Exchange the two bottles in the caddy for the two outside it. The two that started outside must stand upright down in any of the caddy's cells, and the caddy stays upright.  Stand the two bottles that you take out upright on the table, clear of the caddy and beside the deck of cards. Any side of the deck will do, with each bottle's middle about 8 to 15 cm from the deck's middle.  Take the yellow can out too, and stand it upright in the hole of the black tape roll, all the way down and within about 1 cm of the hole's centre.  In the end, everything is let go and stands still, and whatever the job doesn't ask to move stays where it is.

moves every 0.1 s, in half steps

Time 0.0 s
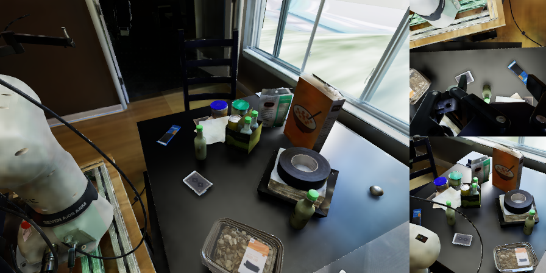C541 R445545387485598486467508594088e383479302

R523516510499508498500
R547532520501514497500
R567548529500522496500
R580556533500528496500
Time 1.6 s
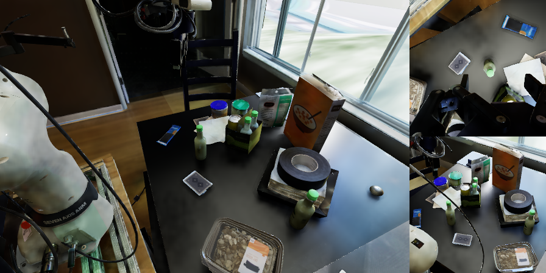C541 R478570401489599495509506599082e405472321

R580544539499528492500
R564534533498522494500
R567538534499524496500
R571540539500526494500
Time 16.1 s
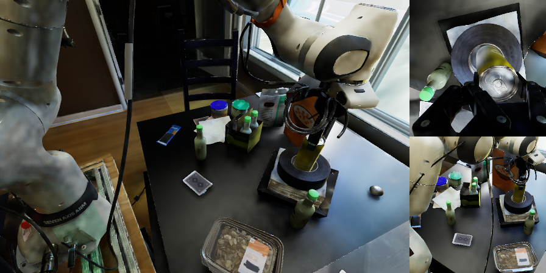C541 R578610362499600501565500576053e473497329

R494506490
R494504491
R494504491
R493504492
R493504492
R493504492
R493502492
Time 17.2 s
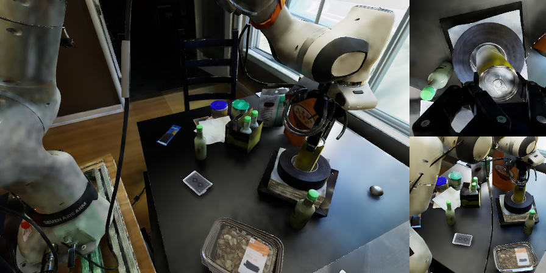C541 R577611362500600500565500576053e472496329

R497500497
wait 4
R498504501
R498508501
R498512501
R498514501
R498516501
R498516501
R498514501500502500521
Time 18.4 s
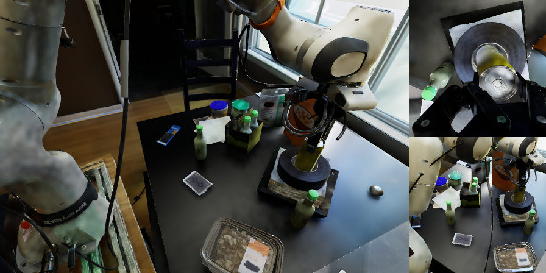C541 R577611361500600500565500576053e472496329

R498514501500502500522
R498510501500502500521
R501502504500502500515
R510468509501500497507
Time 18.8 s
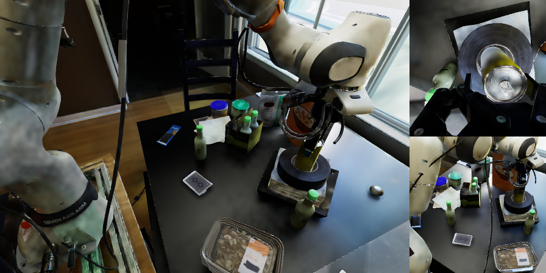C541 R575613360498600499565502576074e472496329

R513440512
R493412526
R469390540
R442404555502502499495
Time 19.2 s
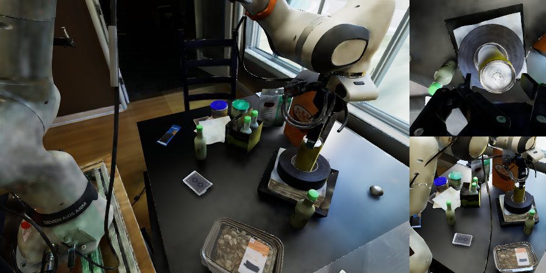C541 R575604362501600499565501576073e468493329

R422426563503502501495
R408452566503502503495
R403470564
R402478562
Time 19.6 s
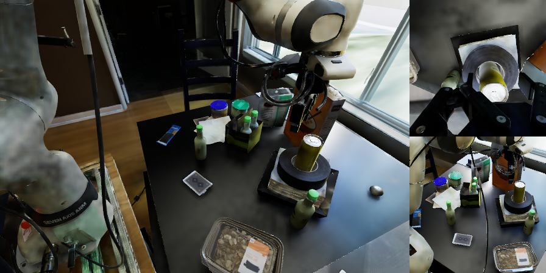C541 R563598370500600498564502577068e460486331

R406482563504504500500
R408484562506504498493
R411484563506504498493
R410486561506504498495
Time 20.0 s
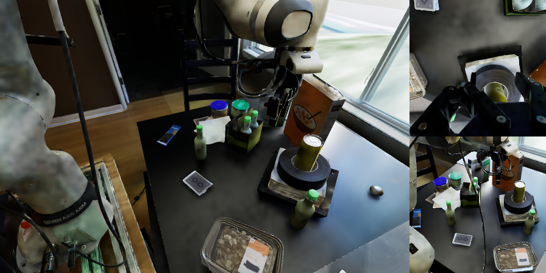C541 R549598377498600497564503577060e452482331

R412488560507504497500
R411490559507504497500
R411492559507504497500
R411494557507504497492
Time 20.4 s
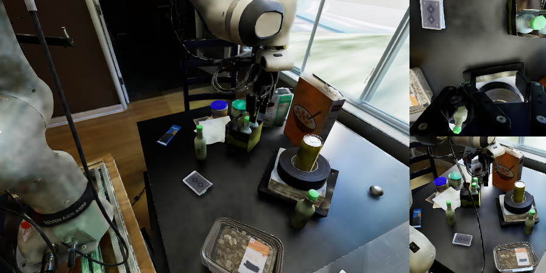C541 R536599384499600496564504577060e445479332

R411494557507504497492
R410496555507504497494
R409498553507506497500
R409498553507506497500
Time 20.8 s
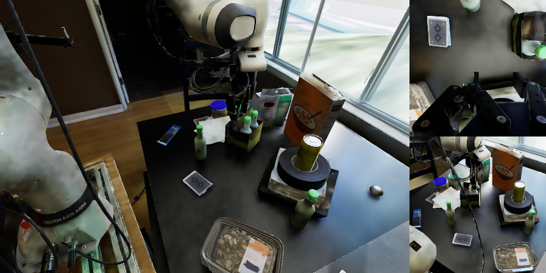C541 R524601389499600496564504577053e440476332

R411500552507504497500
R410502550507504497493
R411506548507504497493
R411508548507504497494
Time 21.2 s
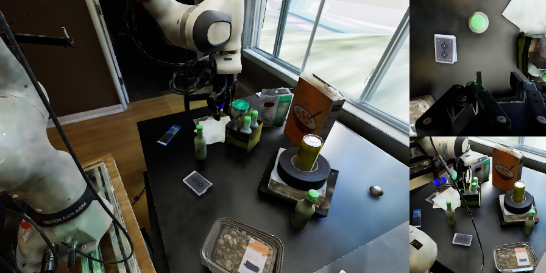C541 R509605394499600496564504577046e433475332

R416512544507504497500
R426514542507504497500
R439512537507506497500
R453508534507506497500
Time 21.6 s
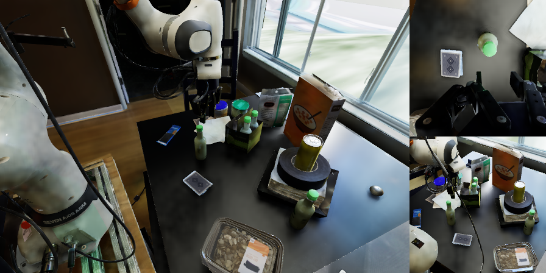C541 R497610397499600496564503577046e430474332

R465500531508506499500
R478500530508504499495
R486500529508504499495
R492502529507504497500
